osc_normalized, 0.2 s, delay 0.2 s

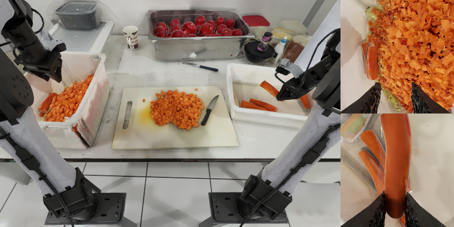R 352 -426 101, 19 25 -95, 57 -82 -10, 23. L 355 380 186, 12 8 -99, -11 -99 -10, 39. Camera -82 -2 562, 61 -1 -79, -1 -100 1

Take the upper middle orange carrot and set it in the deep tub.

[-0.019, 0.171, 0.041, 0.087, 0.017, -0.101, 1.00, -0.006, -0.170, 0.020, -0.109, -0.004, -0.031, 0.14]
